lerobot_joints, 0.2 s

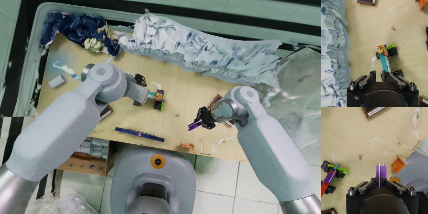R joints -117 -67 62 78 -118 -13 75, 471 -139 238, -26 23 -94, -83 -56 9, 8. L joints 109 72 -62 -77 -64 5 59, 585 108 299, 16 -19 -97, -94 28 -21, 17. Camera 473 15 987, 6 2 -100, 15 -99 -1
{"right_j1.pos": -117.3, "right_j2.pos": -67.3, "right_j3.pos": 62.3, "right_j4.pos": 78.2, "right_j5.pos": -118.1, "right_j6.pos": -13.4, "right_j7.pos": 74.8, "right_grip.pos": 8, "left_j1.pos": 108.8, "left_j2.pos": 72.1, "left_j3.pos": -62.2, "left_j4.pos": -77.2, "left_j5.pos": -64.3, "left_j6.pos": 5.4, "left_j7.pos": 58.6, "left_grip.pos": 17}

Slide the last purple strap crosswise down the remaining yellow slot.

{"right_j1.pos": -113.8, "right_j2.pos": -58.1, "right_j3.pos": 66.7, "right_j4.pos": 78.8, "right_j5.pos": -109.8, "right_j6.pos": -13.3, "right_j7.pos": 71.9, "right_grip.pos": 0, "left_j1.pos": 108.8, "left_j2.pos": 72.1, "left_j3.pos": -62.2, "left_j4.pos": -77.2, "left_j5.pos": -64.3, "left_j6.pos": 5.4, "left_j7.pos": 58.6, "left_grip.pos": 16}
